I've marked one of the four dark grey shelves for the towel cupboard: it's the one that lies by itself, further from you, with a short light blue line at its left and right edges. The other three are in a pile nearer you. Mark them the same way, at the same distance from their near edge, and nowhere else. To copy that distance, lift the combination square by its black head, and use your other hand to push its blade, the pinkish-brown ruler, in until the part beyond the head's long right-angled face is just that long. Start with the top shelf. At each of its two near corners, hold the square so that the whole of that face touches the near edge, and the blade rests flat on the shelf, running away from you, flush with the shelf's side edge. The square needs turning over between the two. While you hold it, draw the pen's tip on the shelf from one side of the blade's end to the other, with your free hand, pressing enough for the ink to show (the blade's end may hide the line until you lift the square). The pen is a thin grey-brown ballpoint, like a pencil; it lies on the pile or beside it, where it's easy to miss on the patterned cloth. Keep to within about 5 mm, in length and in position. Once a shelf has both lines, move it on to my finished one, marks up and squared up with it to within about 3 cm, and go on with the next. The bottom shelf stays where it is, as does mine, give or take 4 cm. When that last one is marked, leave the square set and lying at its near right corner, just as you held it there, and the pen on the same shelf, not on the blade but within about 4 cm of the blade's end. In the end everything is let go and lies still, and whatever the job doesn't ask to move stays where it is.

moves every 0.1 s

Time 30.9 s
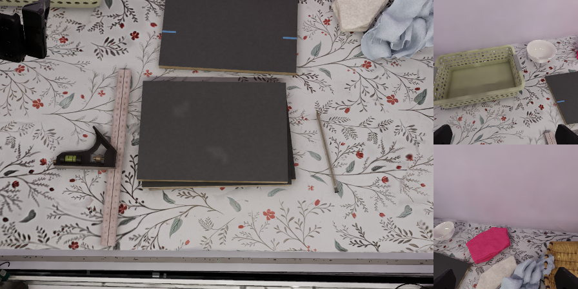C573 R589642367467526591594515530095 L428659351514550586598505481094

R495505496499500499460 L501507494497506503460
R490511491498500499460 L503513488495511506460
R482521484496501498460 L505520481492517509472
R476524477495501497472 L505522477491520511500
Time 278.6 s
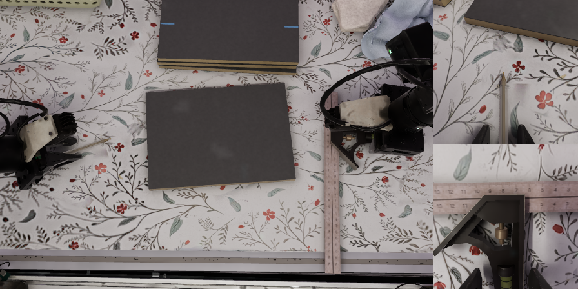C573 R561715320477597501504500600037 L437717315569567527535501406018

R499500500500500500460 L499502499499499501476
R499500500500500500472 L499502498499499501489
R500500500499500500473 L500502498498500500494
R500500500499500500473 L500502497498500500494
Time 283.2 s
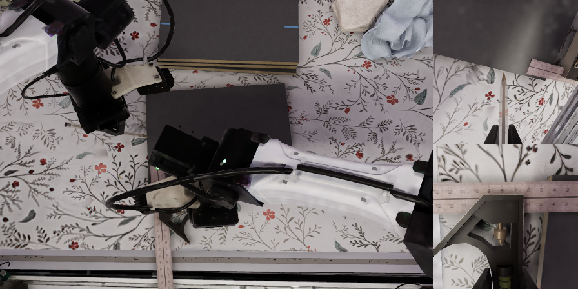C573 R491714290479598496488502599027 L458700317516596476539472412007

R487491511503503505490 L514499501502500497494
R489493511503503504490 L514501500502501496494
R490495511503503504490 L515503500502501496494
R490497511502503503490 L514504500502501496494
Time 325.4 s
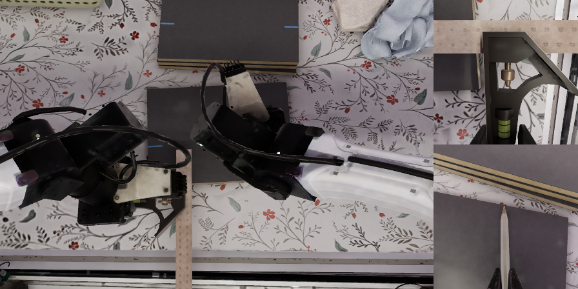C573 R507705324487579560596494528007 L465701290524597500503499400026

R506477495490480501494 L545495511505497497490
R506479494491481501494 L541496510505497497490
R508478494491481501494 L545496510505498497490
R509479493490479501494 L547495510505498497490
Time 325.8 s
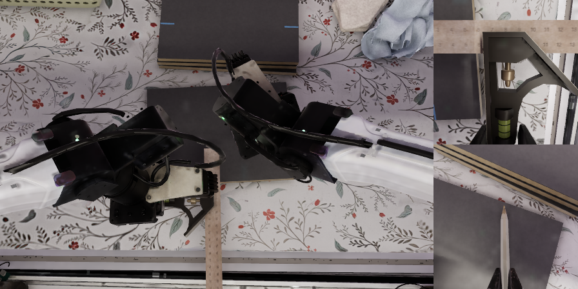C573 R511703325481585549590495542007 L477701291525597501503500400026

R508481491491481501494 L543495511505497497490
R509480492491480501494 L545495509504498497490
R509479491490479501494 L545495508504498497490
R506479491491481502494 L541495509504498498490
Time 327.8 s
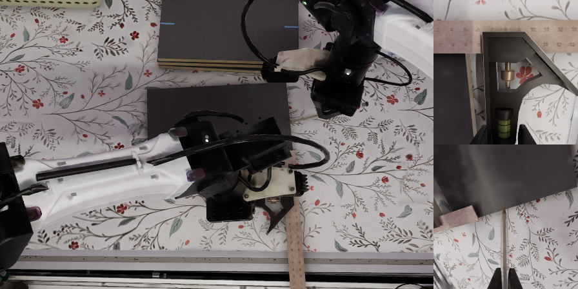C573 R538699324487597477527525593007 L506712293521598500504499400026

R490495492498497505494 L503501510503498501490
R489497492498498505494 L502501510503498501490
R489500492498499505494 L501501510503498501490
R489503491497499504494 L501501511503497501490
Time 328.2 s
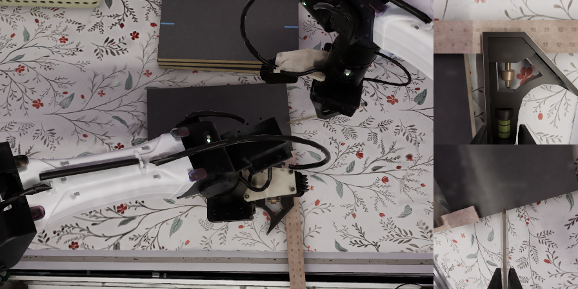C573 R537700324487597478526525593007 L506713293521598500504499400026

R490501491497499504494 L501500511503498501490
R490499492498499504494 L501500511503498501490
R490497491497499504494 L501500510503498501490
R491497490497499504494 L502499511503498500490
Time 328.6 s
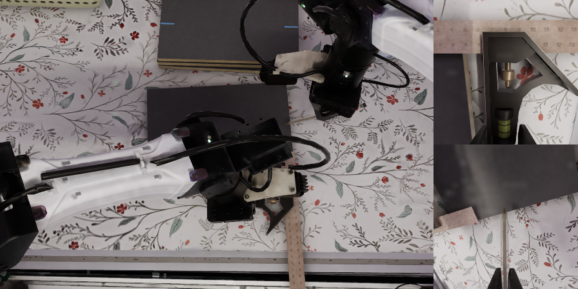C573 R537701324487597478526525593007 L506713294521598500504499400026

R491496491497499504494 L502498511503498500490
R491496491497499504494 L501499510503498500490
R492496492498499503494 L501499508503498500490
R494496494 L500499504
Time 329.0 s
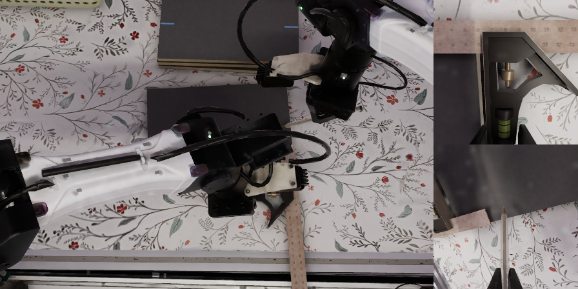C573 R535701323484596476525527593007 L506713296520598503505501400026

R497497496
R500497498
R502497499 L502499499
R502497500 L501500498
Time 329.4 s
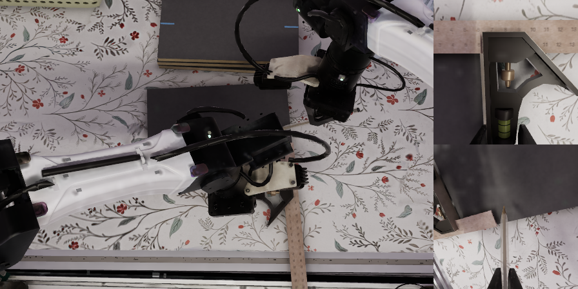C573 R534701322484595475524529593007 L506713296520598503506502400026

R502497500 L502500498
R502497500 L501500499
R501497500
R501497501
R501497501
R501497501
R501497501
R501497502
R501498502
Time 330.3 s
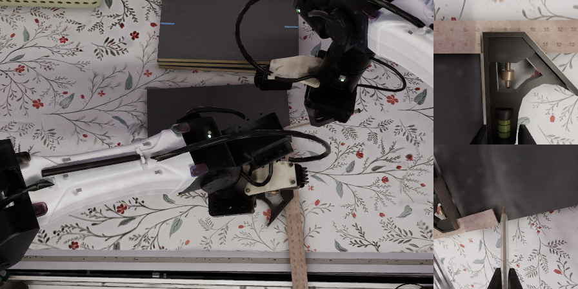C573 R535700322484595475524529593007 L506713297520598503506502400026

R500498501
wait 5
R500502500 L499501500
R500503499 L499502501
R500504497 L498503502499501501490
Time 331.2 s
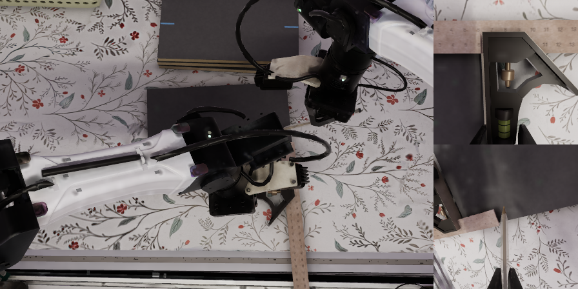C573 R535700321484595475524529593007 L507713297521598504506502400026

R500505497 L497504503
R498505497 L496505503
R497505498 L496505504
R496505498 L496505505499501502490
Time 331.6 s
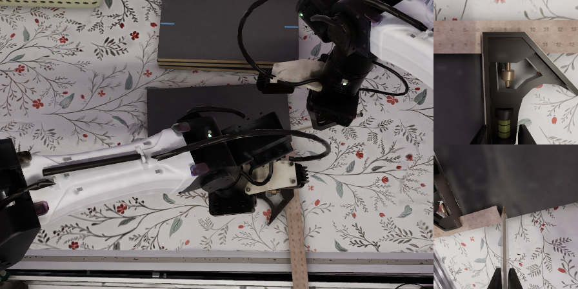C573 R536701320484595474525529592007 L506713297520598504506502400026

R496506497 L495506506
R495504498 L496505504
R496503499 L497503503
R496502500 L497502503
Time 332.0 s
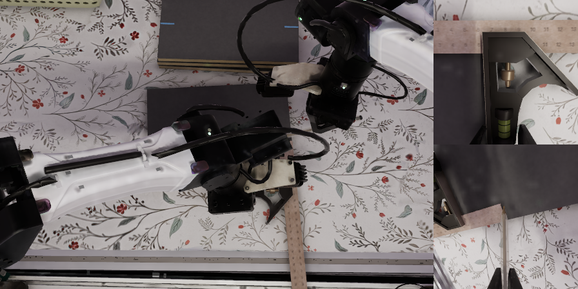C573 R536702320484595474525529592007 L506714298520598503506502400026

R496502500 L497502503
R496502500 L497503503
R496502500 L497502502
R497502500 L497502501
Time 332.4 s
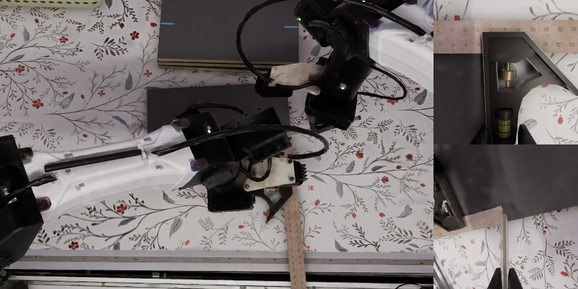C573 R535702320484595475524528593007 L506714298520598503505502400026

R498502500 L497502501
L497502501
L497502500
L497502501
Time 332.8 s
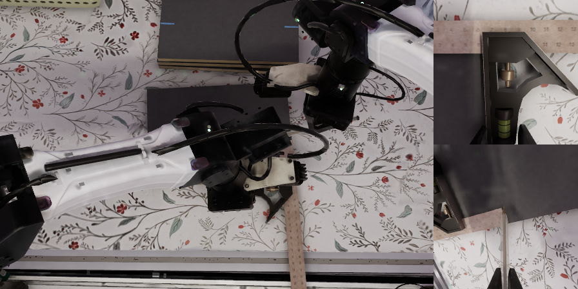C573 R534702320484596476524528593007 L506714298520598502505501400026

L498502500
L498502500
L498502500
L498502500
L498502500
L498502500
L498502500
L498502500
L498502500
L498502500
L498502500
L498502500
L498502500
L498502500
R501502499 L498501500
R501504498 L498502500
R501505498 L498502500
R501505498 L498502500
R499503500 L498501500
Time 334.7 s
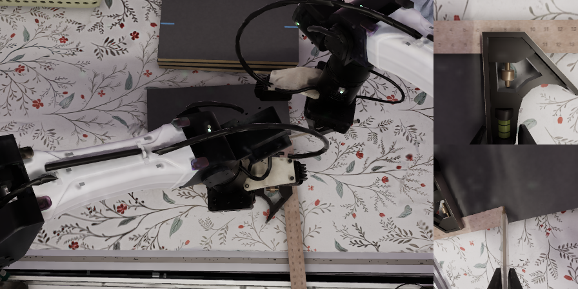C573 R535704319484595475524528593007 L506714298520598502505501400026

L498501500
L499501500
L498501500
L499501499
hold
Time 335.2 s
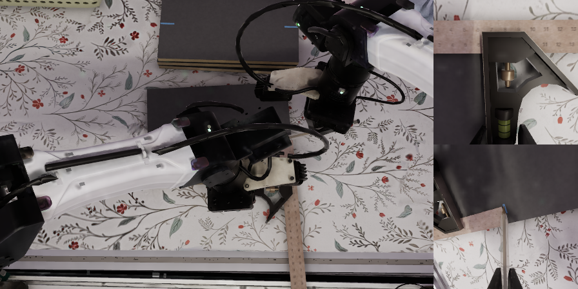C573 R535704319484596475524528593007 L506714298520598502505501400026

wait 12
R503500500
R507500501500501500494
R509499501
R511499501
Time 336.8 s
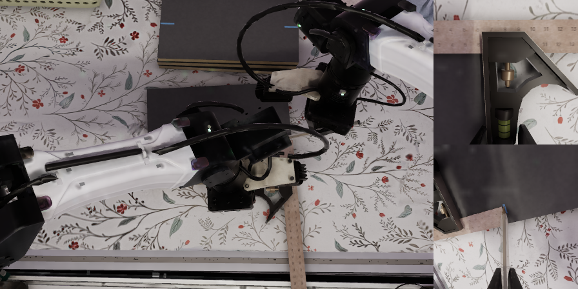C573 R535704319483596476524527593007 L506714298520598502505501400026

R513499501
R514499501
R516499500
R517499500
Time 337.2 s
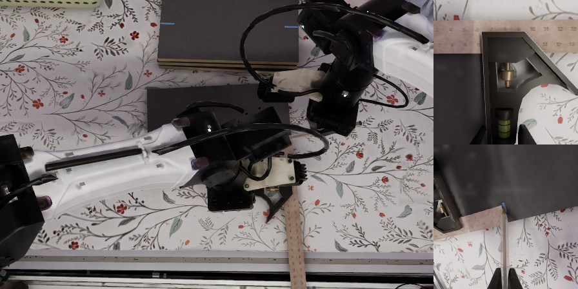C573 R536704319482596477524527593007 L506714298520598502505501400026

R517500500
R516500500
R514500500
R513500500
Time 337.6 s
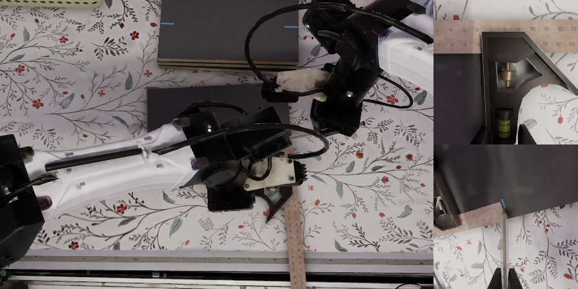C573 R537704319481596477524527593007 L506714298520598502505501400026

R513500500
R513500500
R512500500
R510500499
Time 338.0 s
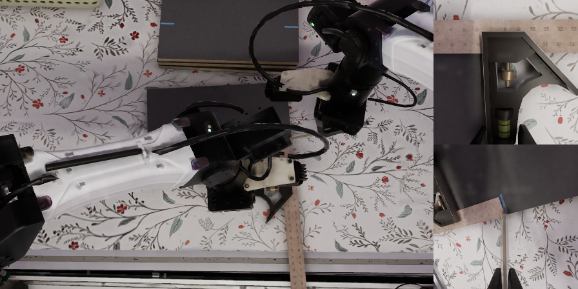C573 R539704319482595476524528593007 L506714298520598502505501400026

R507500499
R503500499
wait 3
R503499499
R504498499
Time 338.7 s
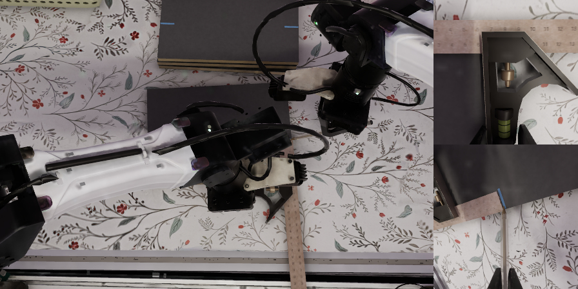C573 R540704319483595476525528593007 L506714298520598502505501400026

R505493500
R505488502
R504482503
R498476508501500503494
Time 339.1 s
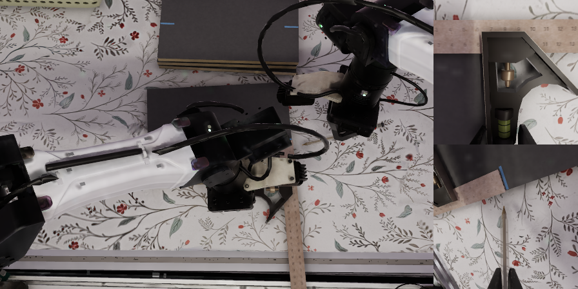C573 R545703317489596472526529592007 L506714298520598502505501400026

R491477512504500506494 L500500500500500500518
R488481513505500507494 L500500500500500500518
R488487510504500507494 L500500500500500500517
R488489511504501507494 L500500503
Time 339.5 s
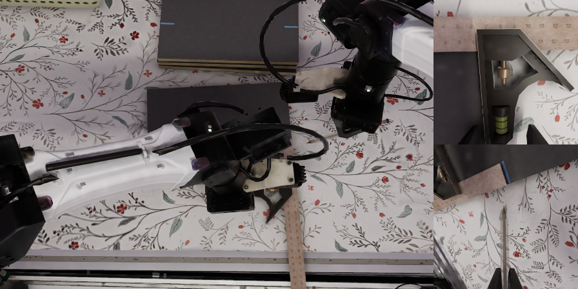C573 R545700317491596472526530592007 L505714297519598501505500400042

R487489512504501508494 L500500503
R486490513505501508494 L501500503
R487491511504501508494 L500500503
R488484509504502507494 L501493503
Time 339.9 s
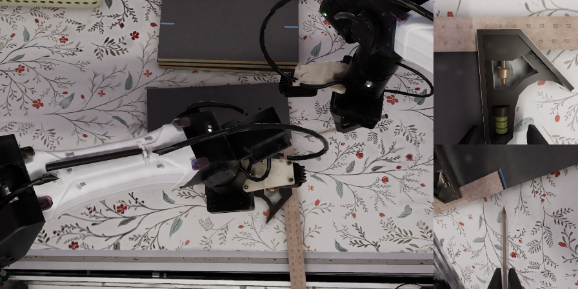C573 R544698319488596474525528593007 L505714297519598501505500400042

R490477508503503505494 L501487503
R487481506507509505494 L500480502
R484489501509515505494 L502472502
R483501497510520505494 L506465500501500497500
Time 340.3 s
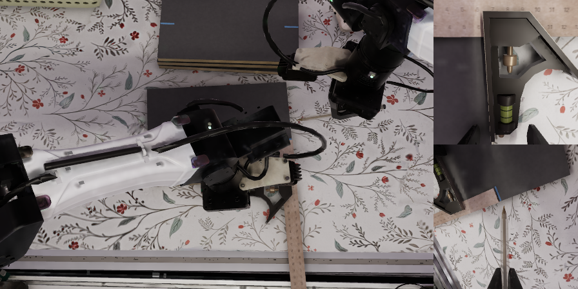C573 R541692321480597484531522593007 L503713298514599502506501400042

R481509498511523505494 L509460499501500495500
R478514503513525506494 L507459499500500494500
R478516508514526506494 L504458498500500494500
R478515512516527506494 L499459500500498492500
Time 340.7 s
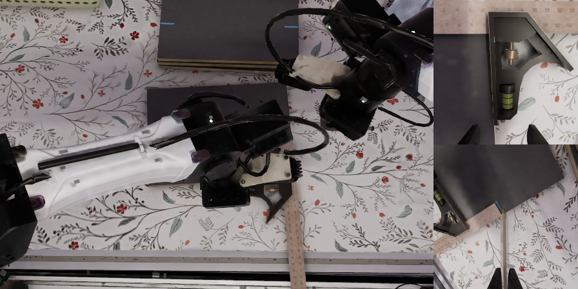C573 R537694318473596498547515587007 L502710298512599502506501400042

R478513514517528506494 L495458502501497491500
R478512514517528506494 L487457504502495489500
R479511515517529506494 L478461503502494490500
R480510516518529506494 L471466504501492490500
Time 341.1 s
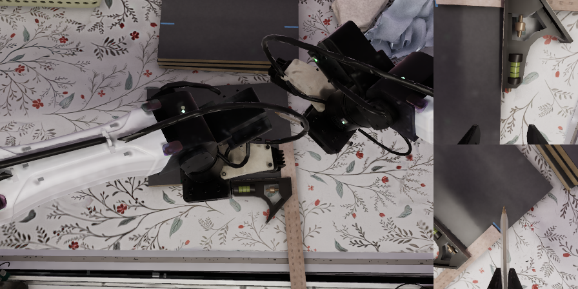C573 R531697318471594517565507576007 L494704300513599503511501401042

R481509516518530507494 L471467506502492488500
R482509515518530507494 L471467508502491487500
R483508516519530508494 L472467509503491487500
R484506516519531508494 L474467509503491487500
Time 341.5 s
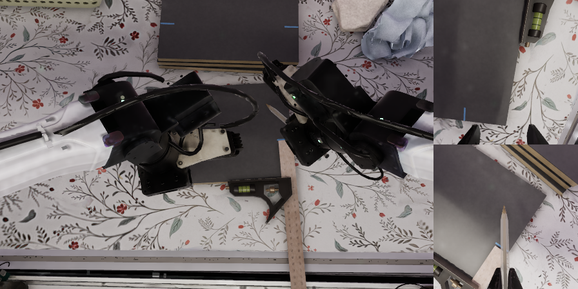C573 R526699319472589535580501561007 L480699302514599505521502402042

R485506516520531508494 L474469508503492487500
R485506515520531508494 L472471507502492488500
R487510515519531507494 L471472506502492488500
R490517513518532506494 L471472505502493488500
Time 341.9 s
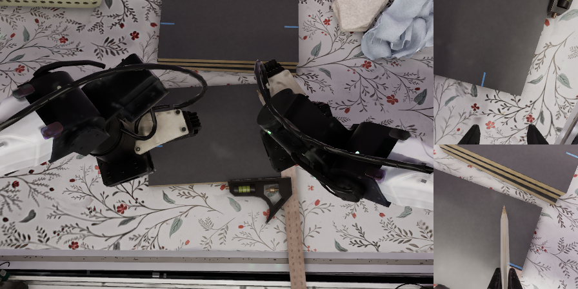C573 R519699320476580554591500541007 L466695306517598509532503405042

R492520513518532505494 L471473504502494488500
R494524512517530505494 L470473504502495488500
R495526512517527505494 L469475503502496489500
R497517512514520505494 L482480499501499491500
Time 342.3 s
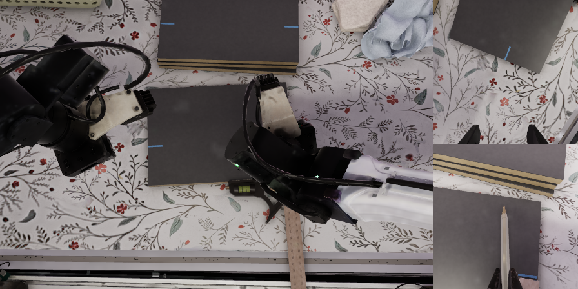C573 R517707320488574566598498521007 L453690309520597514543504410042

R499514512512515504494 L485482497500500492500
R499510510510510504494 L488483496500501492500
R500513509508508503494 L485484496500500492500
R501515506506506501494 L490484497501500492500
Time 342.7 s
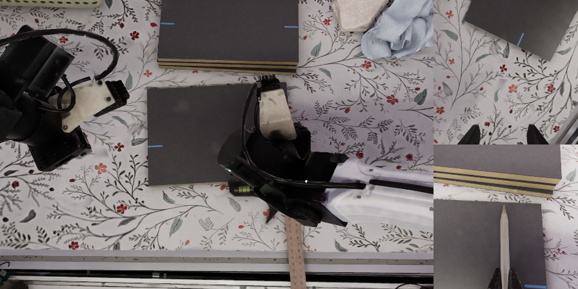C573 R515708322489570570599501514007 L446688310521597515548503412042

R503515504505505499494 L495485496501502492500
R505514503505505499494 L498487495501503492500
R505514503505504498494 L497488496501502492500
R506515502505504498494 L498487496501502492500
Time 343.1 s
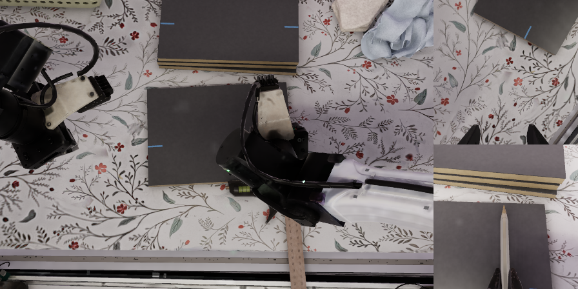C573 R515709323488570571599503513007 L441687311521596515550503414042

R507516502505504497494 L500486496502502492500
R508516501504504497494 L501487496502503492500
R509517501504504496494 L501487496502503493500
R509517500504504496494 L501487496502503493500
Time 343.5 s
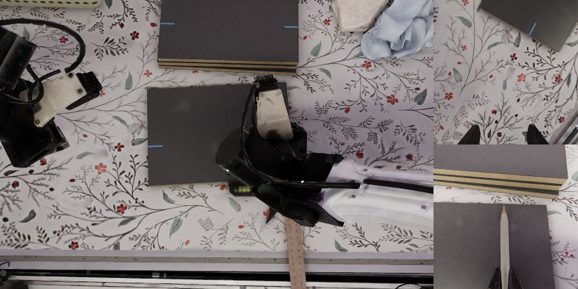C573 R514709323488569571599504513007 L438686311522596516552503415042

R509517500504504496494 L504488496501503493500
R509517500504504496494 L507489495501503493500
R509515500504504496494 L509489495502504493500
R509515500504504496494 L510489496502504493500
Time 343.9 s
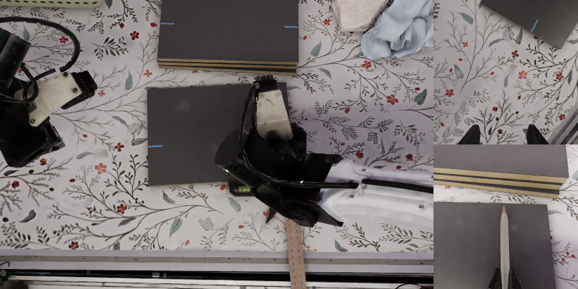C573 R514710323488569571599503513007 L437685311522596516552502415042

R509515500504504496494 L510489496502504493500
R508514499503504497494 L511489496502504492500
R505507500503503498494 L510490497502503493500
R502499502502502501494 L507493498502502495500
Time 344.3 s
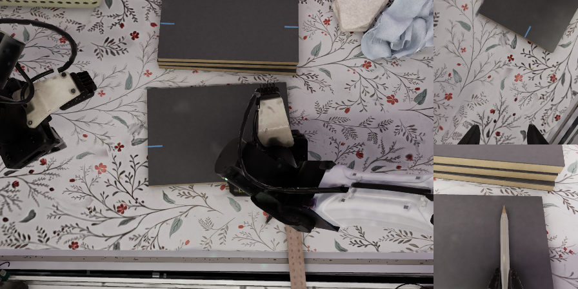C573 R516714323492568573599500511007 L439683310527595517551501414042

R501497502 L505498500501502497500
R501499501 L503501501
L502501502
L501501502
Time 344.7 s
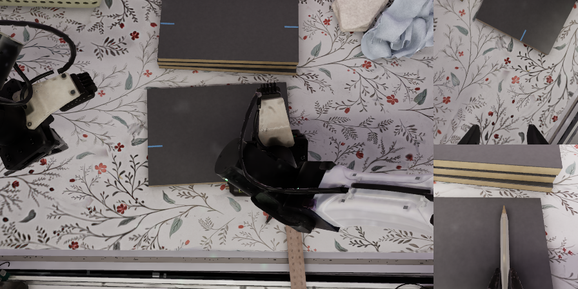C573 R516713323493567574600500510007 L440682310529594516549500413042

L501501502
hold
hold
hold
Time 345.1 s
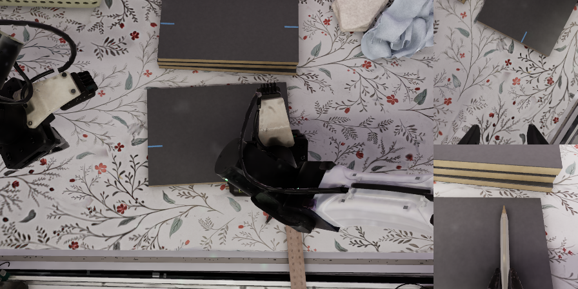C573 R516713323493567574600500510007 L440682310529594517549500413042

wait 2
R499499499500499500514
R500499499500499500514
R500499499500500500512
R499498500
